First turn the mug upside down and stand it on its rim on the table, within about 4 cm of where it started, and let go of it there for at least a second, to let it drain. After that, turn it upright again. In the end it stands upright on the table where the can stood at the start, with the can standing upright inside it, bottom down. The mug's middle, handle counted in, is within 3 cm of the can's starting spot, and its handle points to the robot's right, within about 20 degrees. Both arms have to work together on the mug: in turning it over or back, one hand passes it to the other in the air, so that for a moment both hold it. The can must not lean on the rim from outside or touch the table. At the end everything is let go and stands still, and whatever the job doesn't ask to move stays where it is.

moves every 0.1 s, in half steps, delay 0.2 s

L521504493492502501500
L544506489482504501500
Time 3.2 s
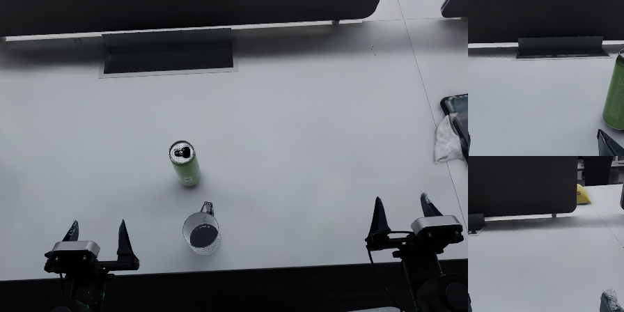C566 R576675303490505599599505510088 L431677294498511599600501501088

L555506483473502502500
L556508481471498501500
L537506486479494503500
L537506486479494503500
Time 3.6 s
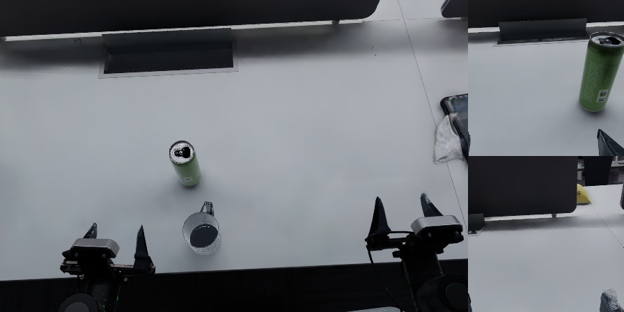C566 R576675303490505599599505510088 L442679291505524597600502494088

L549504484475496502500
L543502485480498499500
L541504484480496499500
L551506484476498500500
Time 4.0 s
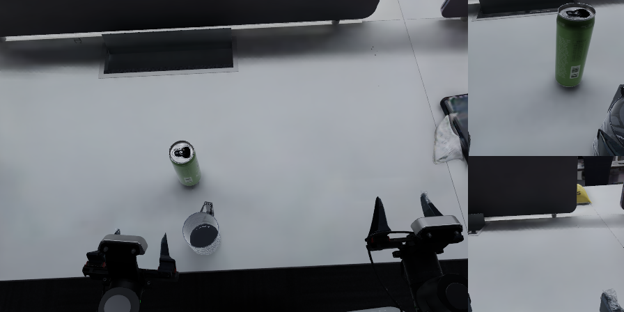C566 R576675303490505599599505510088 L453680288506540591600503492088

L543504487480498501500
L541504486480498501500
L545504485479498503500
L545504485480500501500
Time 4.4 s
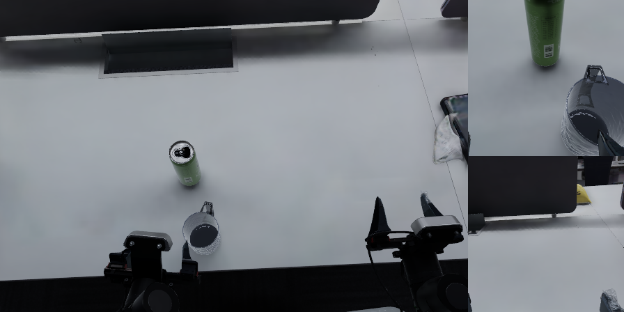C566 R576675303490505599599505510088 L463682286508554584599502490088

L522502489488498500500
L520502491490500500500
L522502491489500502500
L524502492489502502500
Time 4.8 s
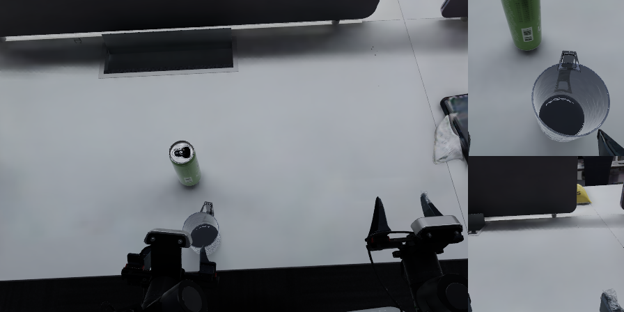C566 R576675303490505599599505510088 L471683284508563577599501489088

L517500495492500501500
L513500494494500501500
L511498496496500501500
L511498496496502501500
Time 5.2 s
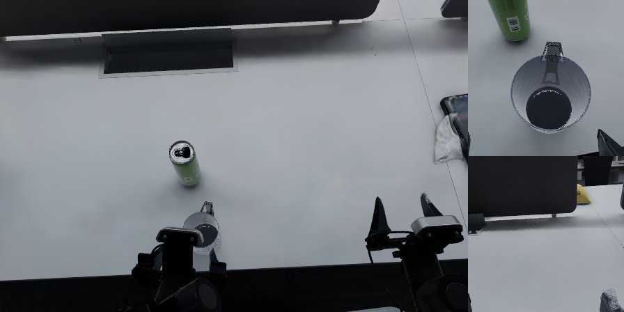C566 R576675303490505599599505510088 L475684283508568573599501488088

L511498496494502501500
L511500496493502503500
L505498497
hold
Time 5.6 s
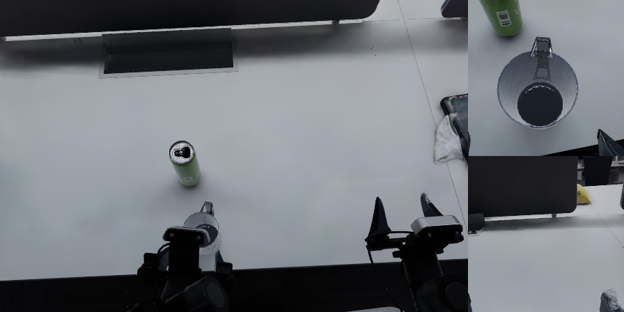C566 R576675303490505599599505510088 L478684282509571570599500487088

L498496500
hold
L498496500
L496498499
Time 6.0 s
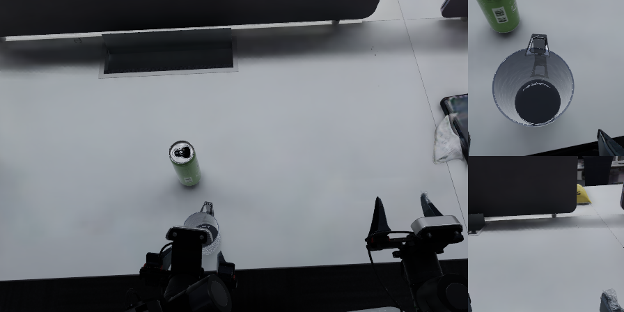C566 R576675303490505599599505510088 L479685282509572569599500487088

hold
hold
hold
hold
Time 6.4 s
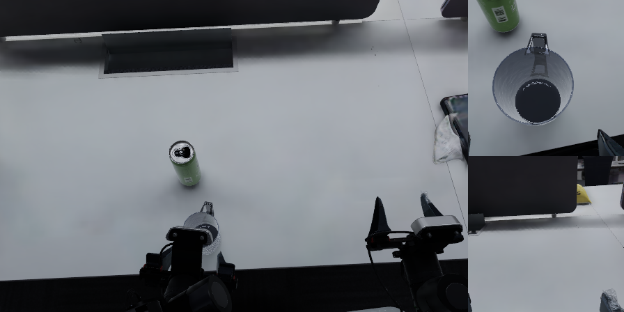C566 R576675303490505599599505510088 L479685281509572569599501487088

L499512516
L503528529
L508542538
L512542536
L513536532
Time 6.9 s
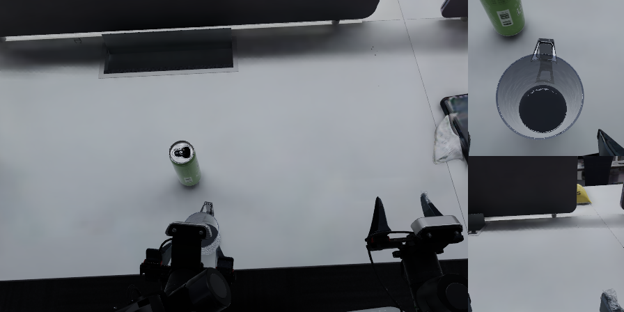C566 R576675303490505599599505510088 L478688285506572570599502489088

L511522520
L512518516
L510520516
L508522515
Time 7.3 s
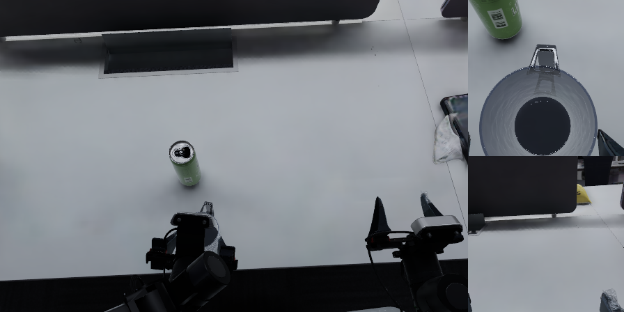C566 R576675303490505599599505510088 L479693291507572570599502488088

L508518511
L509514509
L509514509
L509514509
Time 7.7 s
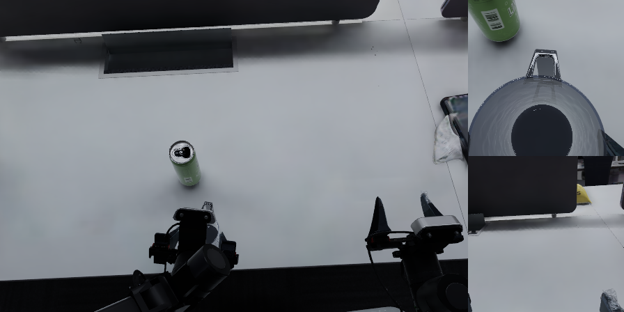C566 R576675303490505599599505510088 L479696294507572570599502488088

L507516509
L507512507
L506508503
L506504499
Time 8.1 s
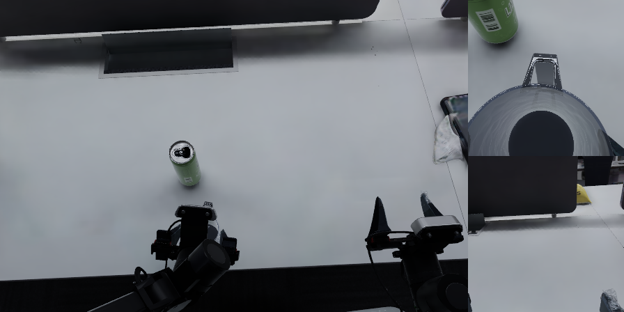C566 R576675303490505599599505510088 L479698296507572569599502488088

L506504499
L506504499
L504504499498502498460
L502502498500500498460
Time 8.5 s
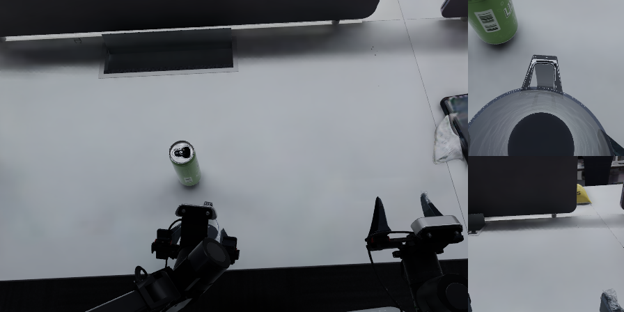C566 R576675303490505599599505510088 L479699296507572569599502488088

L502502498500500498460
L502502498500500500460
L500502498500500500460
hold
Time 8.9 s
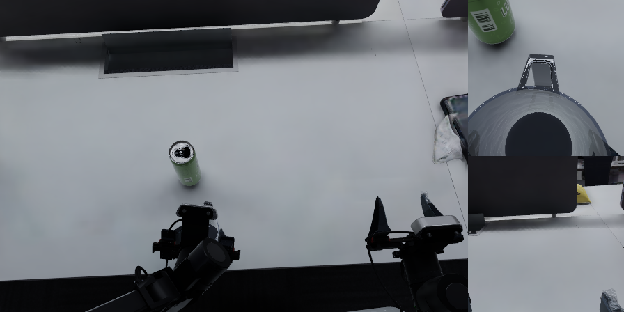C566 R576675303490505599599505510088 L480699296508571569599501488075

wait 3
R469494501495498507500 L500480502499500494490
R441488501491494517500 L499460506498500486490
R433480501490496523500 L495436519501498480490
R437478502492500525500 L493424531504498476490
R437474502492500525500 L492422535504498476490
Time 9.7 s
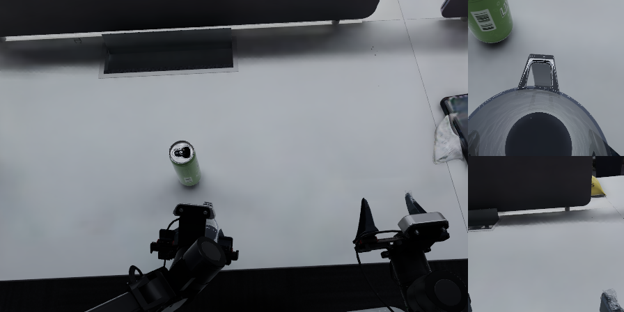C566 R567675303484510598598511514088 L480696296512572568599495487075

R463476502497502520500 L496448524502500486490
R461476504497502520500 L494446525503500484490
R445480503493498521500 L491436531503500480490
R431474503492494527500 L489418541506500475490
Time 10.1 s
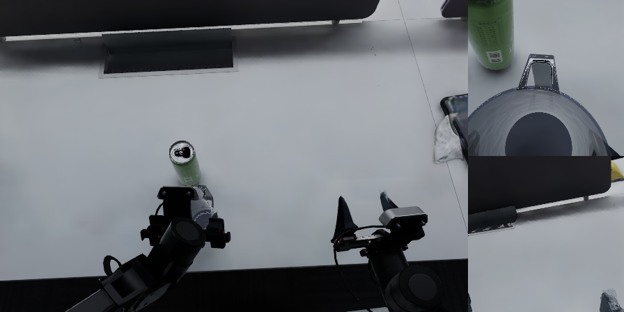C566 R556673303481514597596523515088 L478685301520570568598482489075

R455478503496500522500 L496440528505502483490
R453480503495500521500 L496448522505502481490
R441478503492498523500 L494444525504500476490
R427476502492494527500 L493428533506498473490
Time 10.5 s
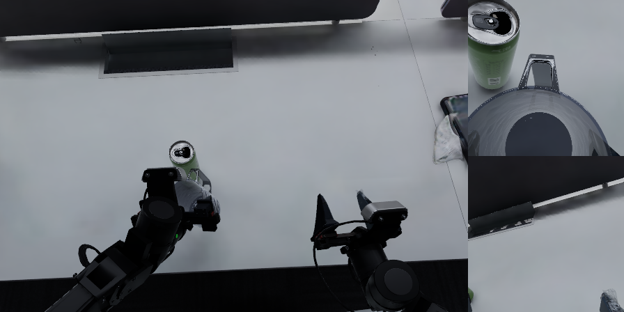C566 R544670303476517596592534517088 L476675306529567569595469490075

R455482503495498519500 L498446524505500481490
R455482503493498519500 L500462514505500481490
R441480503490496523500 L500468510504500474490
R425480500490494527500 L500464514507498469490
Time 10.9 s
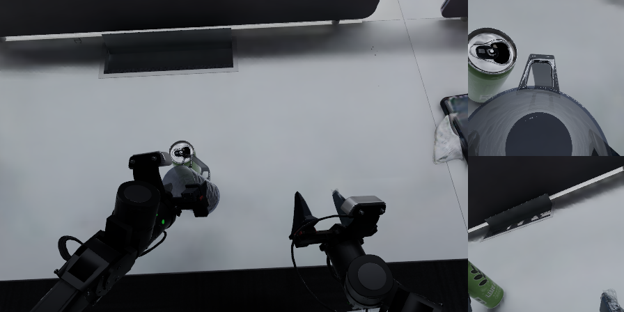C566 R533668303471520594588545517088 L475668310537562569590457491075

R451484500493496519500 L502470512507500479490
R453482503493498519500 L504472511507500479490
R439480502491496521500 L502470511506500473490
R425482500490494525500 L500468512507498469490
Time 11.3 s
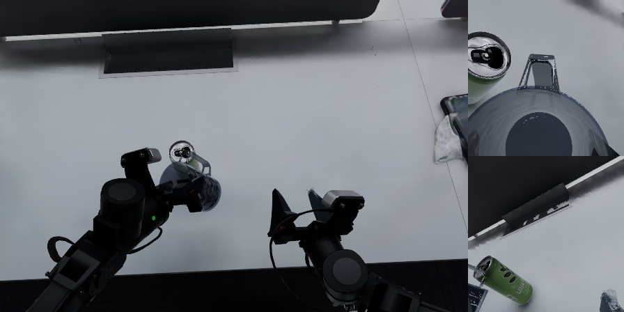C566 R522665303466522591581556517088 L474665311544557569583445492075

R451486500493496519500 L502470511507498479490
R449482500490494523500 L502466511508498473490
R439478500487492528500 L500464512508498465490
R450484498488490524500 L502466512509500469490
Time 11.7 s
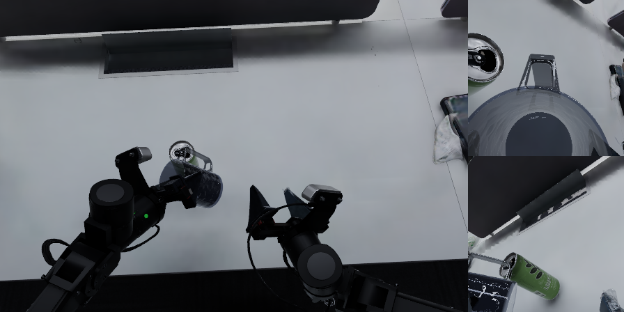C566 R511663303461523589574566515088 L474664312551550570574433494075

R468486499486490526500 L502462512509500467490
R476480500482490534500 L500460512509498459490
R478480498480488537500 L500456512509498455490
R480480497480486537500 L502452512510498453490
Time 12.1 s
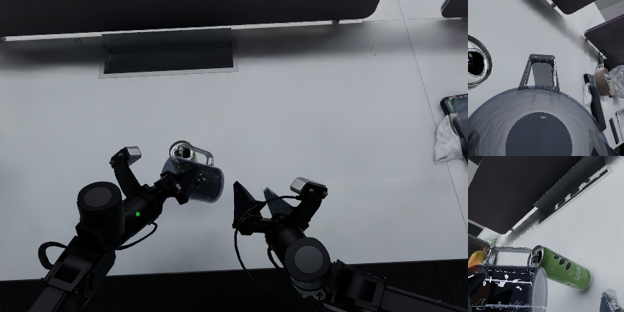C566 R502660303452523585561578513088 L473662314559539571559419495075

R480478497479486539500 L500450512510498451490
R480474499481486542500 L498452514510498451490
R480472497481486542500 L498454514510498453490
R482472497481486542500 L498452512512498453490
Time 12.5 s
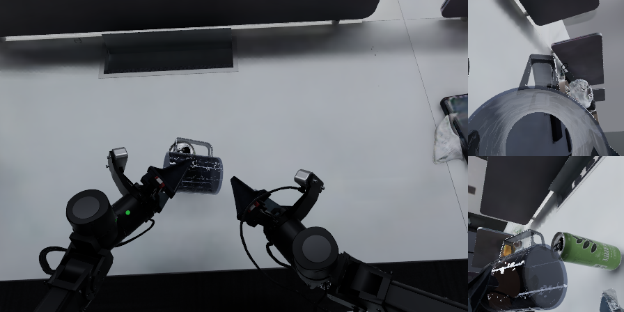C566 R499657303441522578541591505088 L473659315565520573534406496075

R482476497479486539500 L498454510511498457490
R482474497479486539500 L497456508510498463490
R483478495482488536500 L497462506510498477490
R485480495485490532500 L495470503509498491490
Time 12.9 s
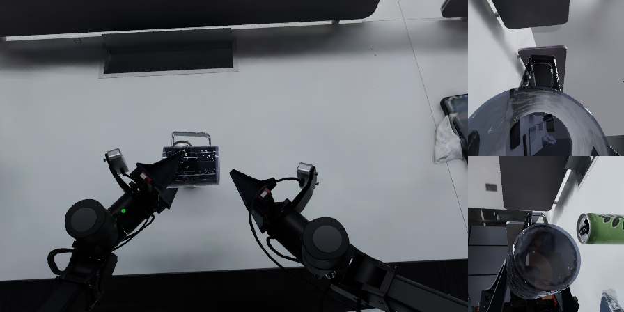C566 R496653303431516570518598495088 L473656317567502574508400496075

R490488496493494519500 L495478503509498497490
R496490497498496510500 L496482501508498499490
R498494500 L496482501508498499490
R498494500 L496482501508498499490
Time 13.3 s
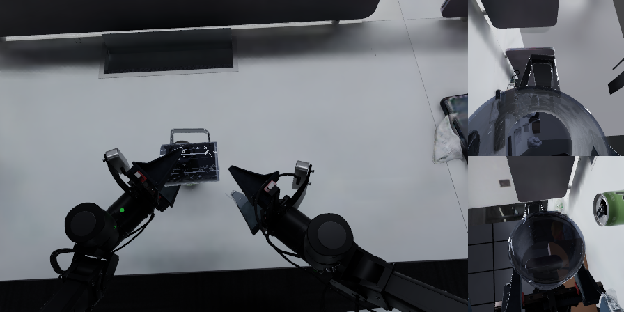C566 R494651303426511566503599487088 L473654317567497574501400495075

R498494498 L498484502506498499490
R498496498 L498488502
R498496500 L498492502
L500494502
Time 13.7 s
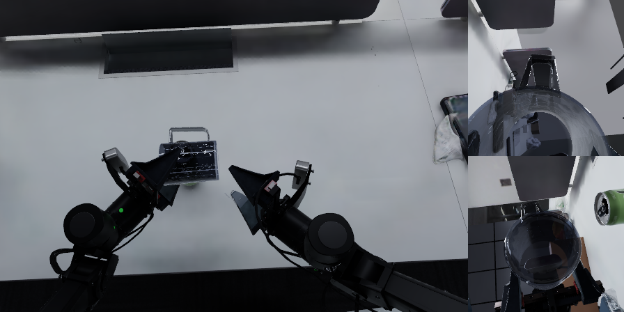C566 R494650303425510566502599487088 L472653317566495575501400493075

L500496502
hold
hold
hold
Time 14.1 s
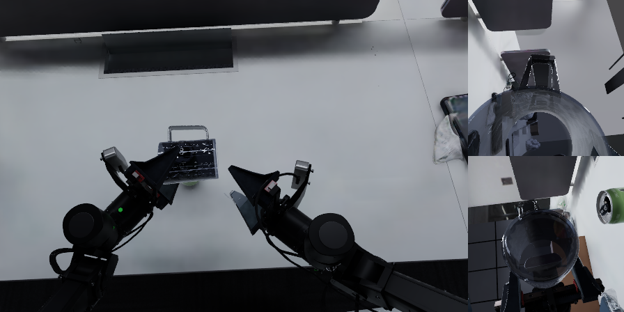C566 R494650302425509565502599488088 L472652318566494575501400492075

R493502507500500498500
R486506514
R469506529501500496500
R460504536
R465502531
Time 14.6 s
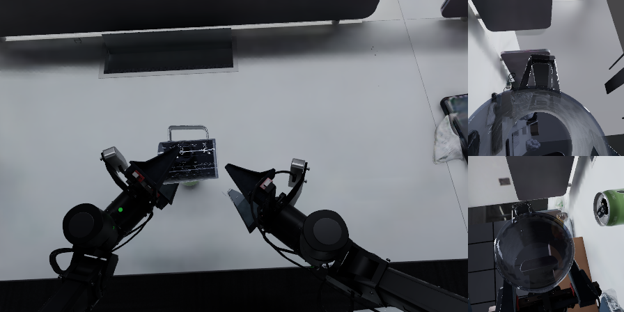C566 R492652305425511565503599487088 L472652318566494575501400492075

R472500526
R474496522
R477498519
R481498515
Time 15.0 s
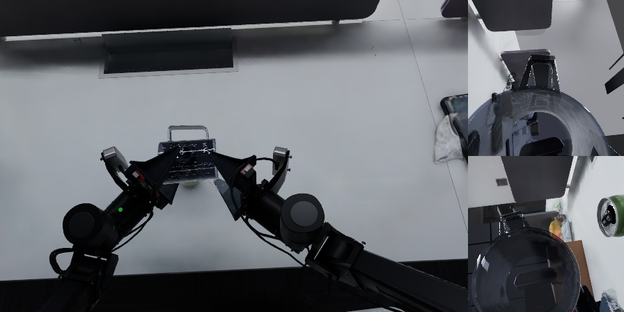C566 R485653310425512565504599486088 L472652318566494575501400492075

R486496512
R488496512
R488496510
R488498510
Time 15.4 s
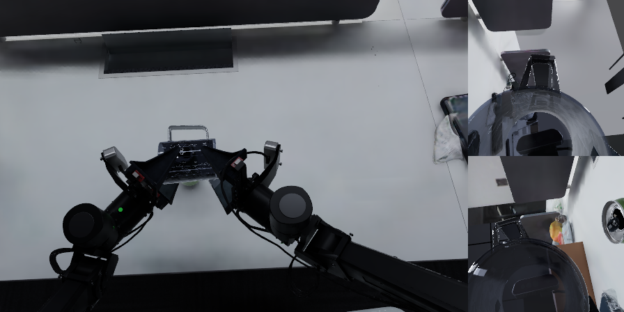C566 R482654313425512565504599486088 L472652318566494575501400492075

R488496510
R491496507
R495496503
R500496502
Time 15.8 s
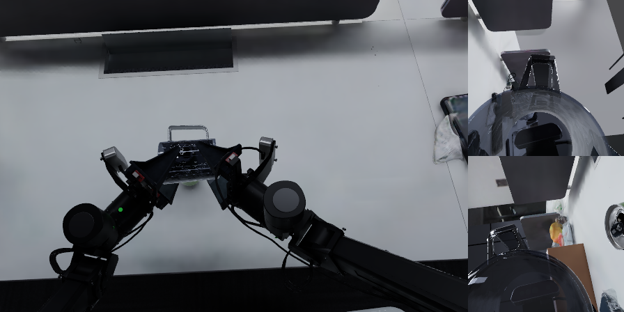C566 R480654315425512566504599486088 L472652318566494575501400492075

R500496500
R500496500
R500496500
R500496500
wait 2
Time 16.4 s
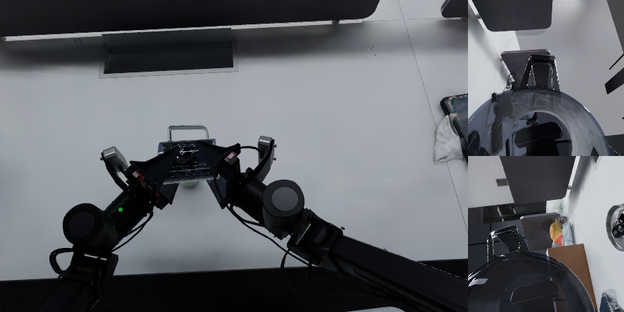C566 R480654316425512566504599487088 L472652318566494575501400492075

hold
hold
R500498500500500500460
R500498500500500500460
R500504498498500498460
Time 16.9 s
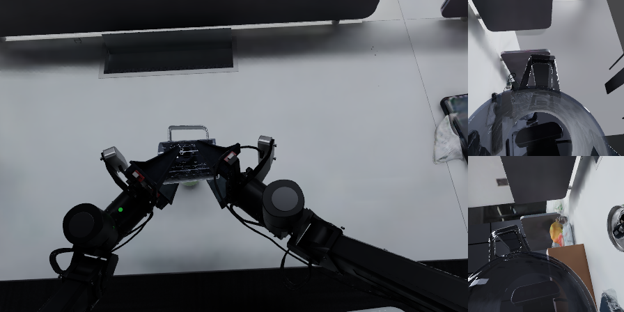C566 R480653316425511566504599488081 L472652318566494575501400492075

R500506498498500498460
R500506498498500498460
R500506500498500498460
R500506498
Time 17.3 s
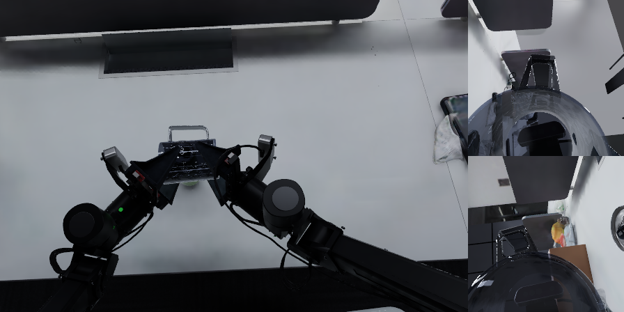C566 R480653316426511566503599488073 L472652318566495575501400492075

R500506498
R500506500
R500504500
R500504500 L498498500500500500514
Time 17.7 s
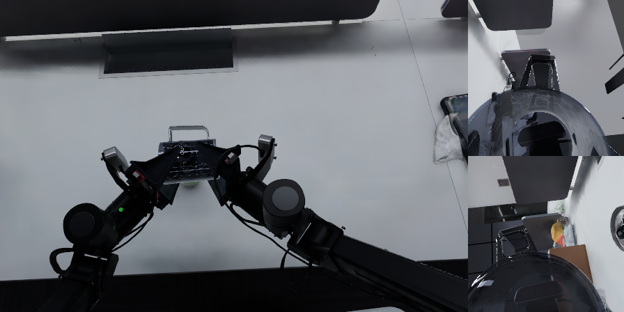C566 R480653316426511566504599488073 L472652318566495575501400492075

R500504500 L498498500500500500513
R500504500 L500498500500500500511
hold
R500496500
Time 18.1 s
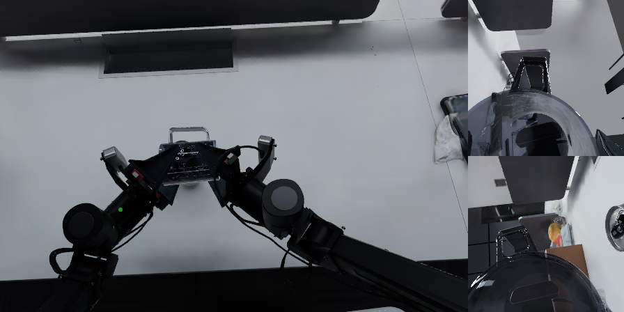C566 R480654316426513566505599487073 L472652318566494575501400492086

R500496500
R500496500
L485504481
L467506464
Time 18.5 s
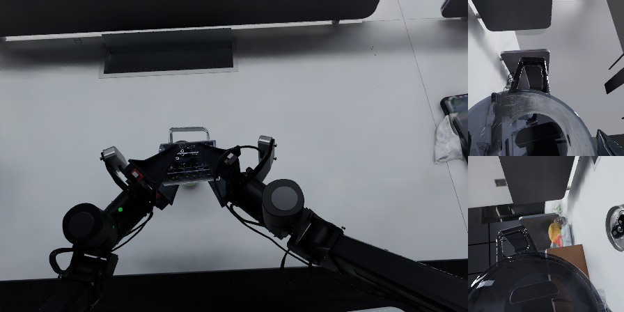C566 R480654316426512566505599487073 L472651318566494575501400492087

R502506500503500494490 L457508451
R506514503506500489490 L454512444494504499500
R506516503504502488490 L468510458494504499500
R507532497508500475490 L469506467486504498500
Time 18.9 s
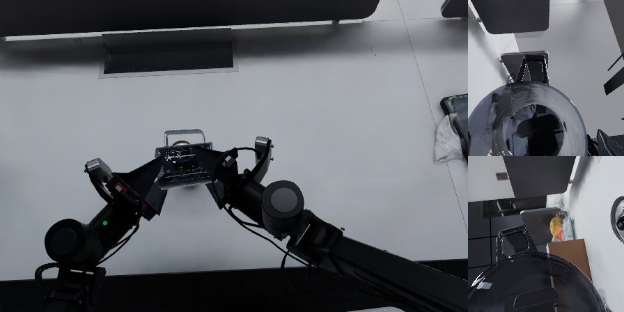C566 R478653314423511563505599489073 L465651311565494576501400491087

R504542488512494465490 L463506464478504498500
R497534479516486464490 L461510467466504497500
R494530475518484464490 L464510474458506495500
R492528472518484462490 L482516483468506495500
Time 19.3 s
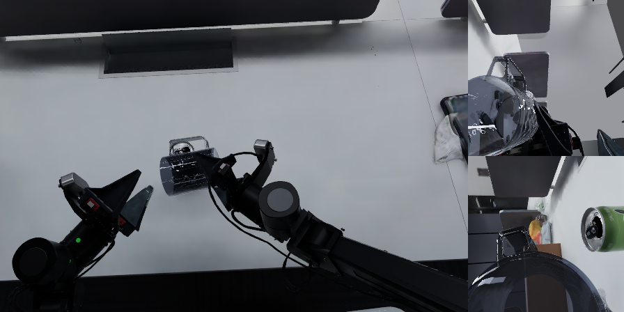C566 R480661313425522563523597493073 L456649304564497577501400495088

R492528474520484463490 L500522490480506497500
R493526479520484463490 L507520495488506498500
R493524481520486465490 L505514497492504499500
R493528481518486462490 L505512497494504497500
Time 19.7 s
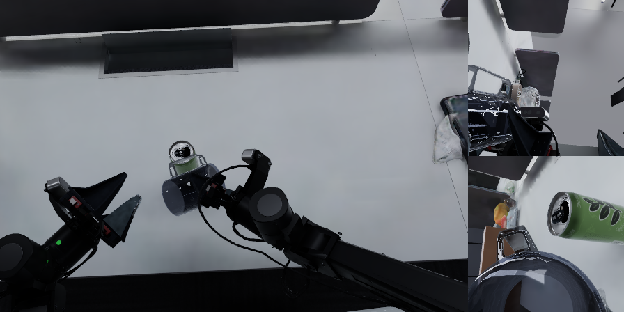C566 R480669308426535558547588506073 L452649302565506576499400509088

R495532479518486462490 L505510497494504497500
R495530481518486462490 L502510498
R493530481520486463490 L502508498
R493530481520486463490 L500506498
